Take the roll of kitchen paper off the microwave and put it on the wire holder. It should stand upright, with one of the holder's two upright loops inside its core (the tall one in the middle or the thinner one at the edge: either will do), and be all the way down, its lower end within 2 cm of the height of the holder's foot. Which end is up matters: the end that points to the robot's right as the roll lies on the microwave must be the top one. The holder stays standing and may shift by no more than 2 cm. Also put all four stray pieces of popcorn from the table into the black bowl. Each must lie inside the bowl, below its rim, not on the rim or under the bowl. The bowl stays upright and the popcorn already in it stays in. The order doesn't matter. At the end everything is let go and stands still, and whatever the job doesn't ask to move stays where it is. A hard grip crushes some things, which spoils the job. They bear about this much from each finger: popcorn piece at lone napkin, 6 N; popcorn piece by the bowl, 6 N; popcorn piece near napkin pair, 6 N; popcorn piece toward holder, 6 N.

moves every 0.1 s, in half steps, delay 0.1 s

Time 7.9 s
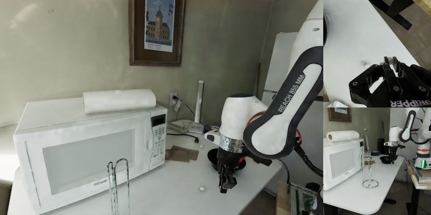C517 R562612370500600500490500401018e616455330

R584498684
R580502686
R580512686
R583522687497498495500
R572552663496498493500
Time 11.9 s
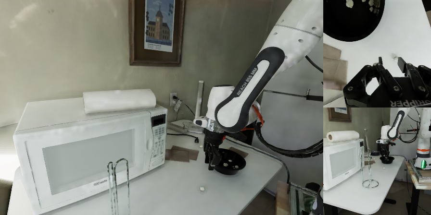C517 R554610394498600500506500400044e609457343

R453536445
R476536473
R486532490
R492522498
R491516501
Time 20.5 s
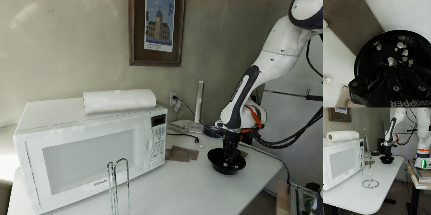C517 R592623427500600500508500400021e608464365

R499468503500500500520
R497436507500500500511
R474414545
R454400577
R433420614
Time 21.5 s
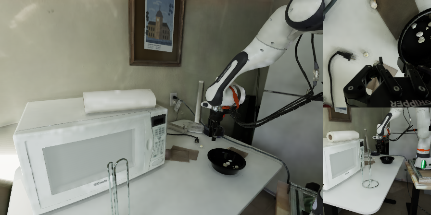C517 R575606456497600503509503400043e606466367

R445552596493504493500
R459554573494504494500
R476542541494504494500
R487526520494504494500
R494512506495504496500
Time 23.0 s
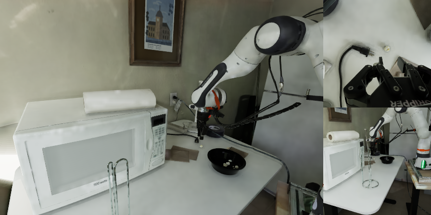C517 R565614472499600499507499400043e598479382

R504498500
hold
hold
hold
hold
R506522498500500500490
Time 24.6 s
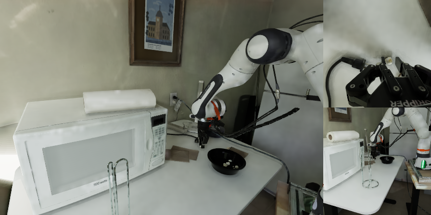C517 R569629470503600498507498400032e595486387

R495504510503500505500
R495506508503498505500
R496506505
R497504502
hold
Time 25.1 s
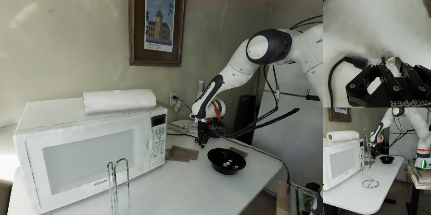C517 R569629472501600500508500400032e596487388

R496500498
R496498498
hold
hold
hold
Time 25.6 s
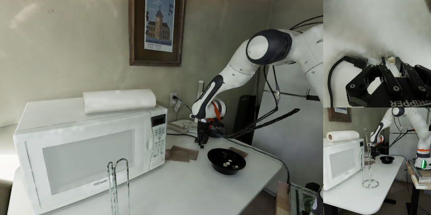C517 R568630472500600500508500400032e596487388

hold
R501498494
R501498490
R501498490
R501498490
R504498491
R504498491
R504498491
R502498492
R502496492
R501494494
R500492496
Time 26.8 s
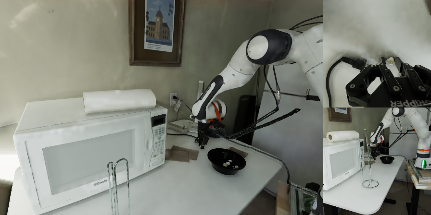C517 R568630471500600500508500400032e596487388

R499494498
R500496500
hold
hold
hold
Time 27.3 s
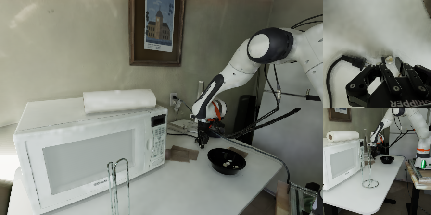C517 R568629471500600500508500400032e596486387

hold
R503502501500500500486
R501502502500500500486
R501502502500500500488
R501500502
hold
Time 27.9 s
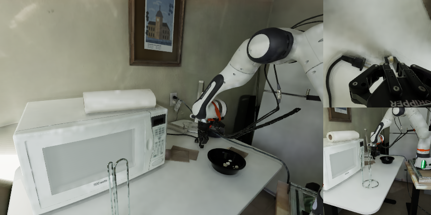C517 R568629470500600500508500400018e596485387

hold
R501474502
R500446500
R511406476
R523376447
R524396444
R521428451
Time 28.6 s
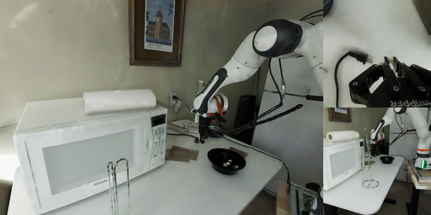C517 R569619470499600502508502400018e598480383

R515464464
R511492476495500496500
R508502486497498495500
R506502494
hold
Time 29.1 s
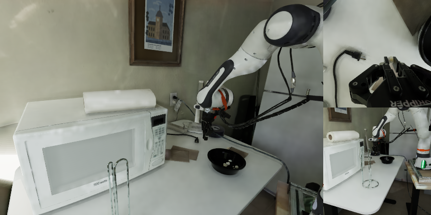C517 R571613465499600500508500400018e601474377

R500496504
R500496504
R499496506
R499496506
R498496504
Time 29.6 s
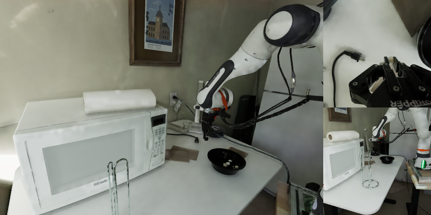C517 R571613464500600500509500400018e601474377

R498496504
R498498504
hold
hold
hold
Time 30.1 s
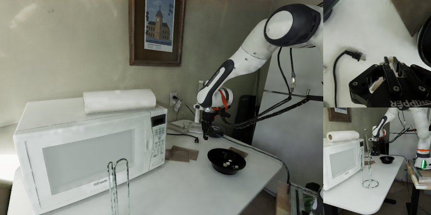C517 R571612465500600500508500400018e601473376

hold
R519502462
R536500423
R559498370
R577490335
R585488316
R586488308505500504500
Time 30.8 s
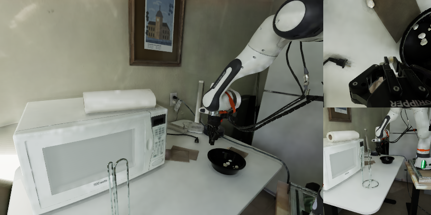C517 R579614450502600497508497400018e604469371

R574510332507500503500
R562534359507500503500
R542548405507498503500
R528556440507498503500
R514538474507498503500
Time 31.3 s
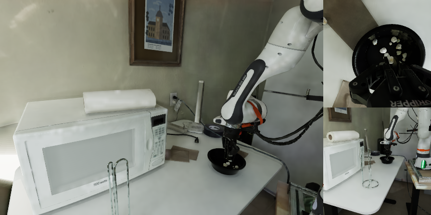C517 R590619423502600497507497400018e610462360

R505524492507498503500
R501512502505498504500
R499506506506498506500
R499504506506498506500
R499504506505498504500
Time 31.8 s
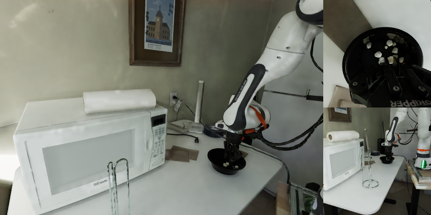C517 R591622421502600498507498400018e609462361

R503504501
R504504500
hold
hold
hold
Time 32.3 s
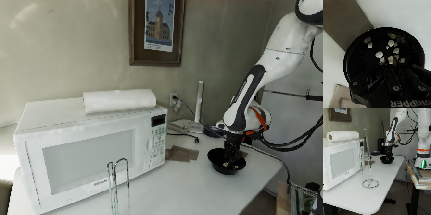C517 R592623421500600500508500400018e609463362

hold
hold
R498500501500500500527
R498500501500500500527
R500468504500500500524
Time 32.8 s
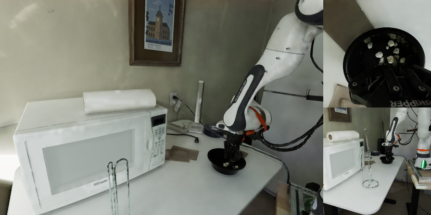C517 R592623421500600500508500400025e609462361

R501438509500502500515
R518414550500508500506
R532398588499514498500
R550418632499542498500
R563446659496566498500
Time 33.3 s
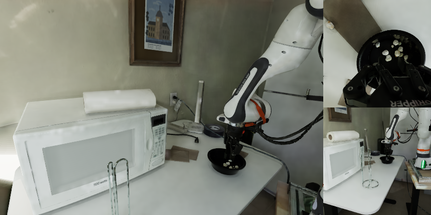C517 R593614429499600501504501400045e612461358

R567478668495580496500
R564500672493586497500
R552522657493572497500
R543534643492556495500
R531546608491534496500
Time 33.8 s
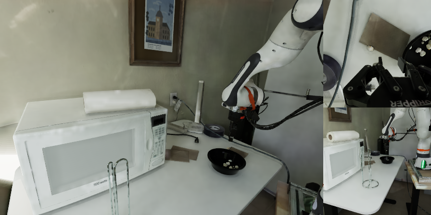C517 R605607457498600503460502408045e613465367

R522550583492520495500
R512538552493512497500
R505522530493508497500
R498508515494506499500
R498500508494504499500
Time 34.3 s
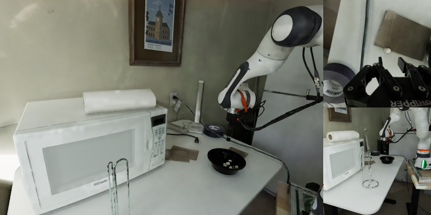C517 R609614469500600502451502413045e610473378

R498496504494504499500
R497496502494504499500
R499498503
hold
R503504501
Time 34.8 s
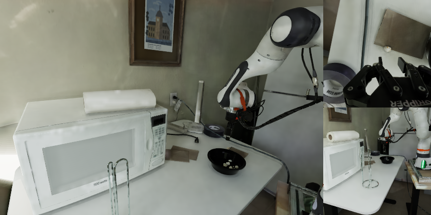C517 R608613470499600500449500414045e610473379

R504504500
R504502500
hold
hold
hold
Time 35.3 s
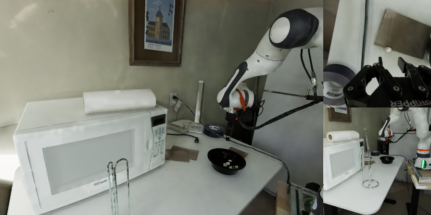C517 R608614470500600500449500414045e610474380

hold
hold
hold
hold
hold
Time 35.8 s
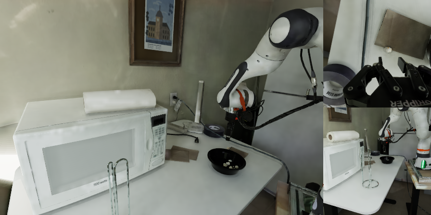C517 R608614470500600500449500414045e609474380

hold
R503524493500500500495
R508548486500500500495
R509572485
R509588485
R506582491
R501570497503500505500
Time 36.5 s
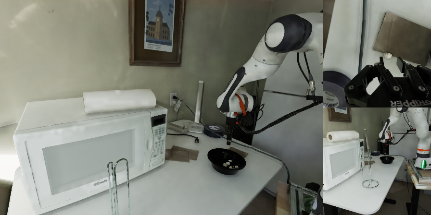C517 R610622468503600498449499414039e608477383

R497546502504500507500
R495524508504500507500
R495510510506498506500
R493504511507498507500
R493504511506498506500
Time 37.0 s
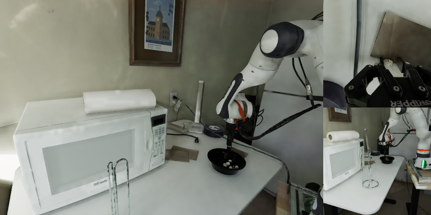C517 R611629466503600497449499414039e608480386

R492504510504498507500
R496504505503500505500
R498504504
R501504502
R500504500
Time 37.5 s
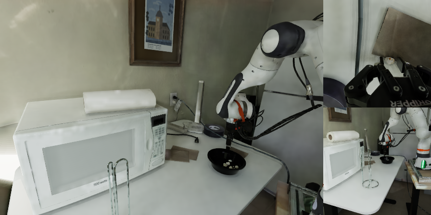C517 R610629468500600500449500414039e609480387

hold
hold
hold
hold
hold
R500500500500500500484
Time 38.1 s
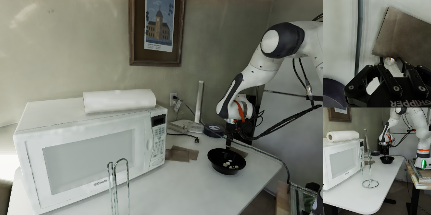C517 R610629468500600500449500414039e609481387

R500500500500498500484
R500500500500498500486
hold
hold
hold
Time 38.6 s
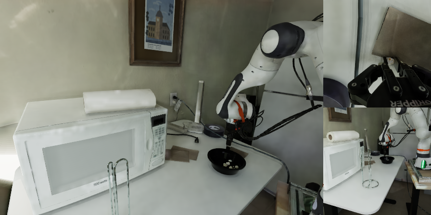C517 R610629468500600500450500414023e609480386

R499470498
R499440498
R482400471
R466366439
R470386431
R482420434
R499456446495504496500
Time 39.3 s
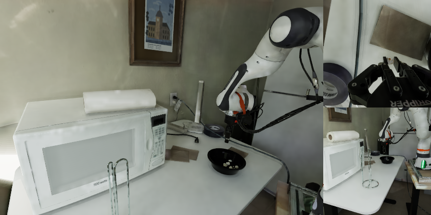C517 R605615467499600502451501413023e609473379

R512482459495504496500
R516492469494504494500
R513494475495504496500
R507490481495502496500
R500488488
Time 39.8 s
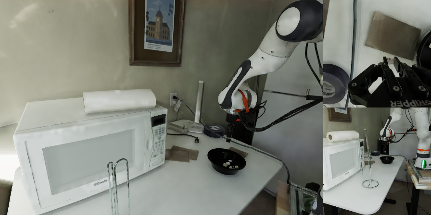C517 R606613462500600500450500414023e610470374

R498488494
R498492497
hold
hold
R501504502
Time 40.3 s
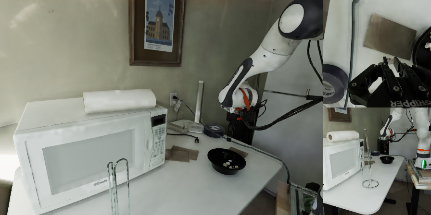C517 R605611460500600499449500414023e610468372

R499504503
R500504504
R500504504
R500504504
R500504504
R500504504
R500504504
R481504474
R462502444
R436500403
R416494376
R411496364507502503500
R415500362507502503500
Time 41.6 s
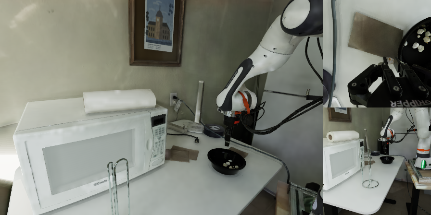C517 R597614449502600497450498413023e608466369

R434520385507502503500
R453538411507502503500
R473544446507502503500
R485548469505502504500
R492534488505504504500
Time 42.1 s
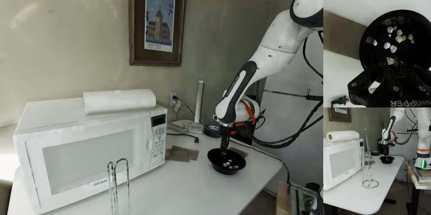C517 R586619430502600498451499413023e606464363

R494522499505504504500
R496510505
R497502507
R495500508
R497500507
